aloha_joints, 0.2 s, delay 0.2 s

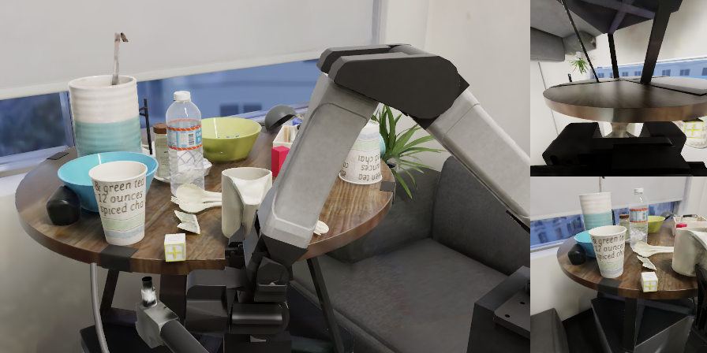R joints 54 138 71 -18 82 -93, 362 201 40, 81 -57 -13, 58 81 4, 19. Camera -195 672 405, 70 -62 -36, -67 -74 0
[0.942, 2.409, 1.244, -0.314, 1.436, -1.628, 0.26]

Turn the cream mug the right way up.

[0.944, 2.472, 1.267, -0.284, 1.491, -1.636, 0.00]
